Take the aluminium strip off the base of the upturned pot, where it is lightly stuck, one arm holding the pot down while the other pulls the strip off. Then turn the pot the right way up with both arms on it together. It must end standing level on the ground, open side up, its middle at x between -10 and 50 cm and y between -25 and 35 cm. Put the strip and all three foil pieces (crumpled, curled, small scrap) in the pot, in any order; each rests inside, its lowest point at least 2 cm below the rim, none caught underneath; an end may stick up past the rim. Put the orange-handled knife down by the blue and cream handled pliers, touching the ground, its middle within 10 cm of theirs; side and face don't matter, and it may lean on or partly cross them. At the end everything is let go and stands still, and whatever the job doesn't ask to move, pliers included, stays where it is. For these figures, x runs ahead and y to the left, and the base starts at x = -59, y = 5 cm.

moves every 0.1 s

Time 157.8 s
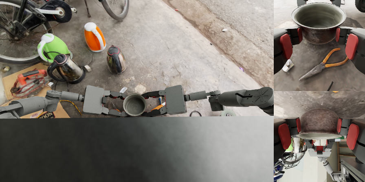C565 R517724325415553500499499400106e618605293 L482723324585552500498503400106e378615278 E500565

R513497500 L487498500e489498497
R512494499 L486497500e487498496
R512492500 L486497501e487497496
R513491502 L487496501
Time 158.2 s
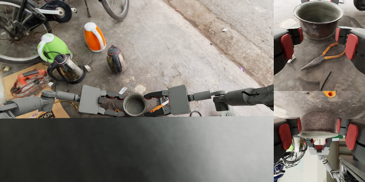C565 R522722324415553500500499400106e622602294 L476723324585553500498503400106e375614277 E500565

R512492501 L487497501e489498496
R510491501 L489497502500498500500
R509489501 L493497503501496500500e483503482
R509488501 L492499502501495500500
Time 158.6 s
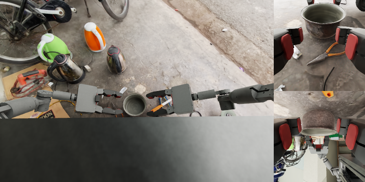C565 R526718324415553500499499400106e628597296 L472720327585552504502506400106e370614274 E500565

R509488502 L491500500500495499500
R509488502 L492499500500495498500
R509488501e519491496 L493498503501494499500
R507491501e517495494 L495499501500496499500
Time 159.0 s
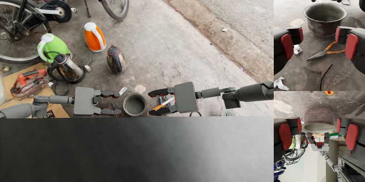C565 R529712325415552500500500400106e634592296 L469720327586550511509506401106e366615267 E500565

R508492501 L494500501500496499500
R508490499 L495499503501495499500
R509489500 L495499503501494499500
R509488502 L494499503500495499500
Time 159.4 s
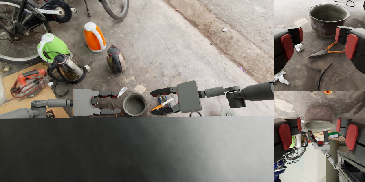C565 R532709324415552500500499400106e640589295 L467719328585549517517506402106e364616261 E500565

R509488501e516493493 L494499503500495499500
R509488500e517494491 L495499503500494498500
R509490500 L495500502500495499500
R509491500 L496500503501495499500
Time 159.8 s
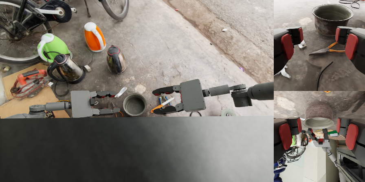C565 R535704324415553500500499400106e645586293 L465719330585547524524506403106e363618255 E500565

R509490500 L497499504501495499500
R510489501 L497500504500495498500
R509489501e515497489 L497500504500495498500
R510489501e515498486 L497499505501494499500
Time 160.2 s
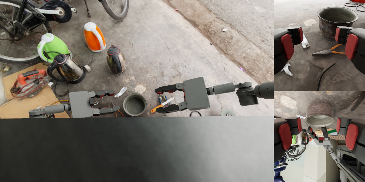C565 R539699325415552500500500400106e650583291 L464718332584545531532506405106e363619250 E500565

R511490499 L497500504501494499500
R509491500 L497500504500495499500
R509490500 L498500505500495499486
R510490500e511498489 L499500506501495498486
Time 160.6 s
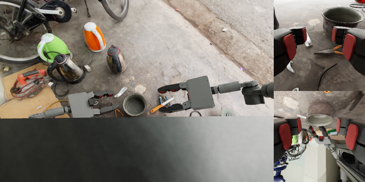C565 R543695325415553500500500400106e654580289 L462718334582544538539507408081e364620245 E500565

R510490500e512499487 L500501506501495498505
R510490499 L500500507500495499515
R511490500 L499500506500495499500
R510489500 L499500506501494498507
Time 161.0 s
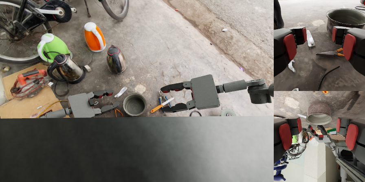C565 R547691325415553500500500400106e659579285 L462718337580542544546507411090e367622241 E500565

R509490501e509500488 L500501505501495499508
R509491501e509502486 L501501506500495499485
R511492498 L501501507500495499500
R511490499 L501501508500495498518
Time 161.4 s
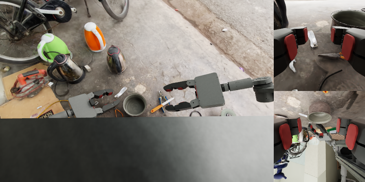C565 R551688325415553500500500400106e662578281 L462719340577540550552506415070e371624237 E500565

R511490499 L501501507501495498500
R509489500 L501501508501494499517
R509491500e506502488 L501501507500494499500
R509492501e506504487 L501502506500495499500
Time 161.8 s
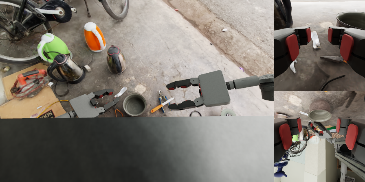C565 R555682325415553500500500400106e665576278 L462719343573538556559506419071e376626234 E500565

R506496499 L501501504501497499517
R506496499 L501500503500498499484
R506494500 L501500504500497499500
R506494500 L501501505501497499520
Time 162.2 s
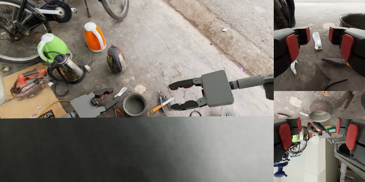C565 R558681325415553500500499400106e666575276 L463719345571537560562506422055e379627233 E500565

R505494500e503504492 L501501504500497499500
R505495500e502505491 L501500503500497499513
R505496499 L500500503
R504497499 L501500503500498500500
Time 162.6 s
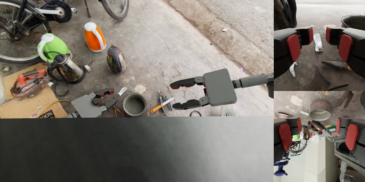C565 R559679325415553500500500400106e667576273 L463719346569536562565505424058e381627232 E500565

R504496500 L501500502500498500517
R503496500 L501501501
R503497500e501504495 L501500502501499499506
R503497500e500506495 L500501502501498499513
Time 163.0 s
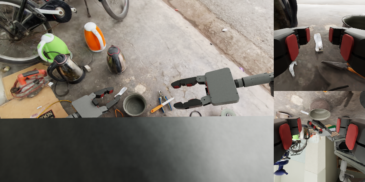C565 R560676325415553500500500400106e668576272 L463720347568535564567505426058e383628232 E500565

R503498499 L500500502
R503498500 L500500502500499500512
R502498500 L500500502500498500505
R502498500 L501500502
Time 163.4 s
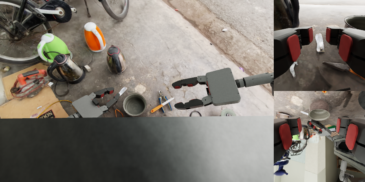C565 R561676325415553500500499400106e668576271 L463720348567535566569505427057e385628231 E500565

R503498500 L501501501500499499513
R503497500 L500500502
R502497500 L500500502500499500500
R502497500e500504496 L501500502500498500515
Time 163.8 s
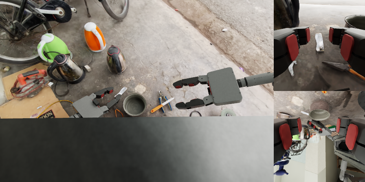C565 R563675325415553500500500400106e669576270 L463720348566535567570505428065e386628231 E500565

R502498500e500505496
hold
L500500500500500500519
hold
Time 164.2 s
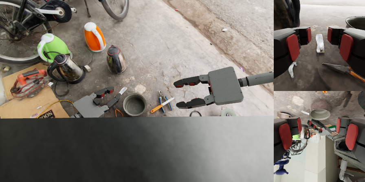C565 R563674325415553500499500400106e669576269 L464720349566534567570505429057e387628231 E500565

L500500500500500500507
L500500500500500500511
hold
L500500501500500500509
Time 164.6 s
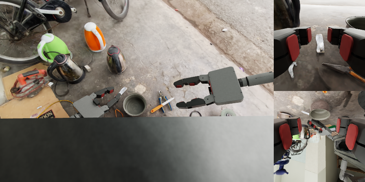C565 R563674325415553500499500400106e669576269 L464720349566534567570505429063e387628231 E500565

L500500500500500500510
hold
L500500500500500500514
hold
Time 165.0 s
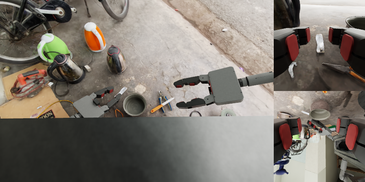C565 R563674325415553500499500400106e669576269 L464720349566534567570505429054e387628231 E500565

hold
L500500500500500500515
hold
L500500500500500500505
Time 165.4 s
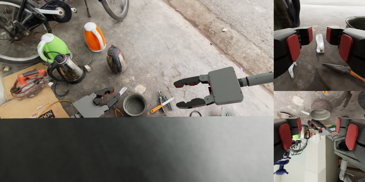C565 R563674325415553500499500400106e669576269 L464720349566534567570505429059e387628231 E500565

L500500500500500500515
hold
L500500500500500500509
L500500500500500500506
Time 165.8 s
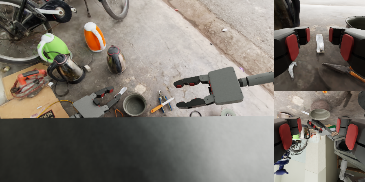C565 R563674325415553500499500400106e669576269 L464720349566534567570505429054e387628231 E500565

hold
L500500500500500500517
hold
hold
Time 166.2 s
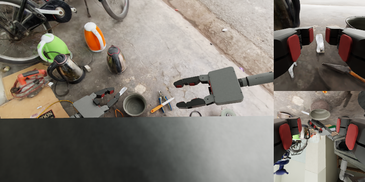C565 R563674325415553500499500400106e669576269 L464720349566534567570505429056e387628231 E500565

L500500500500500500519
hold
L500500500500500500508
L500500500500500500506
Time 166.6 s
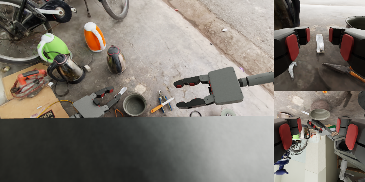C565 R563674325415553500499500400106e669576269 L464720349566534567570505429057e387628231 E500565

hold
L500500500500500500514
hold
hold
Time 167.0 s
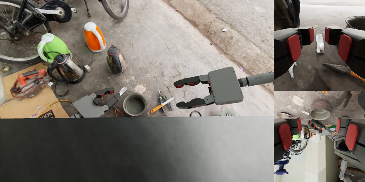C565 R563674325415553500499500400106e669576269 L464720349566534567570505429055e387628231 E500565

L500500500500500500516
hold
hold
L500500500500500500517
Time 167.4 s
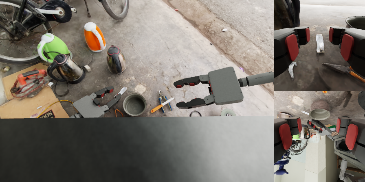C565 R563674325415553500499500400106e669576269 L464720349566534567570505429068e387628231 E500565

hold
L500500500500500500509
L500500500500500500507
hold
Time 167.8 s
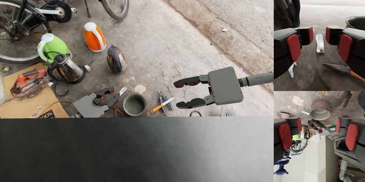C565 R563674325415553500499500400106e669576269 L464720349566534567570505429056e387628231 E500565

L500500500500500500514
hold
hold
L500500500500500500515
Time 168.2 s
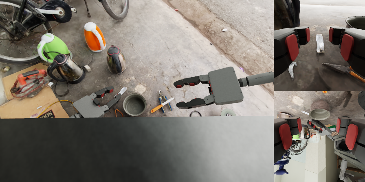C565 R563674325415553500499500400106e669576269 L464720349566534567570505429066e387628231 E500565

hold
hold
L500500500500500500514
hold
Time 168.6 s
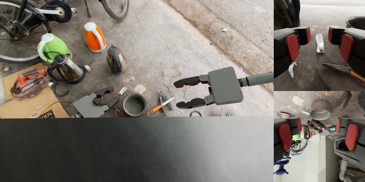C565 R563674325415553500499500400106e669576269 L464720349566534567570505429055e387628231 E500565

hold
L500500500500500500518
hold
L500500500500500500507
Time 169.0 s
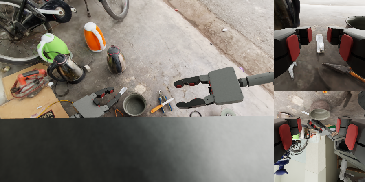C565 R563674325415553500499500400106e669576269 L464720349566534567570505429061e387628231 E500565

L500500500500500500512
hold
L500500500500500500513
hold
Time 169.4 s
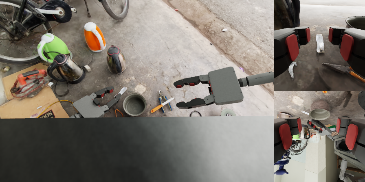C565 R563674325415553500499500400106e669576269 L464720349566534567570505429054e387628231 E500565

hold
L500500500500500500515
hold
hold
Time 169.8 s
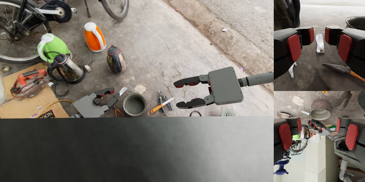C565 R563674325415553500499500400106e669576269 L464720349566534567570505429055e387628231 E500565

L500500500500500500516
hold
L500500500500500500506
L500501500500500500515
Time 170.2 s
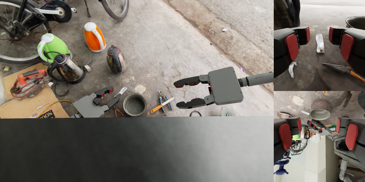C565 R563674325415553500499500400106e669576269 L464720349566534567570505429058e387628231 E500565

hold
L500499501500500500513
hold
hold
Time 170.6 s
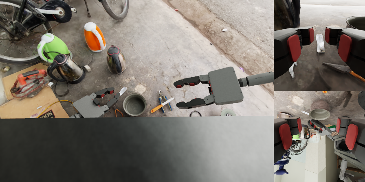C565 R563674325415553500499500400106e669576269 L463720349565534567570505429055e387628231 E500565

L500500500500500500514
hold
hold
L500500500500500500518
